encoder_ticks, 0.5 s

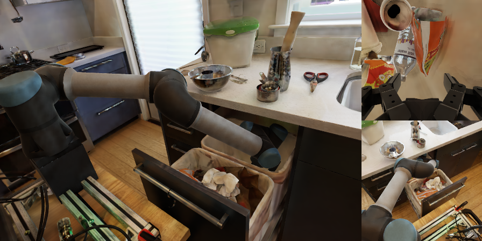R joints -226 11 27 -101 -90 41, 578 -416 -410, -32 33 -89, -95 -9 31, 70. Camera -103 -733 382, 60 62 -51, 65 -75 -13
-528,2173,2359,899,1019,2519,70

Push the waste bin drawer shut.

-584,2040,2609,753,1316,2457,70
